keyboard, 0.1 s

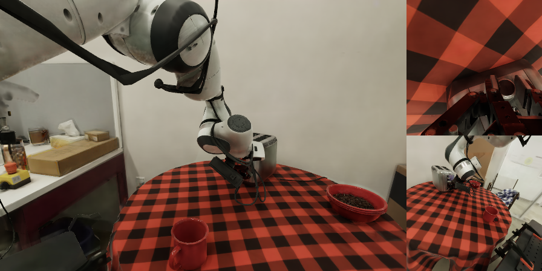R 152 378 793, 13 79 60, -68 -37 63, 25. Camera 424, 0 25 97, 100 0 0

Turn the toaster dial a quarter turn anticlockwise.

> k2 l2 x25
